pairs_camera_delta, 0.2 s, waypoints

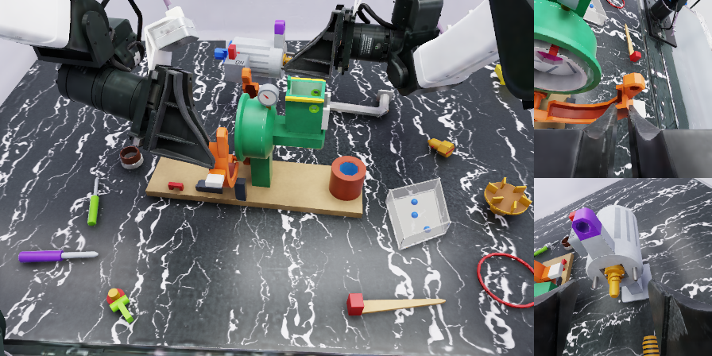R 51 -205 682, -97 -15 17, 22 -45 86, 75. L -72 -32 500, 95 32 -4, -12 24 -96, 12. Camera 483, -2 -67 -74

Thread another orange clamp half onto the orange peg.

R: position x=+0 y=+0 z=+0 grip=+1 | L: position x=+14 y=+0 z=-3 rotation rx=+0.9 ry=+1.0 rz=+0.5 grip=-12
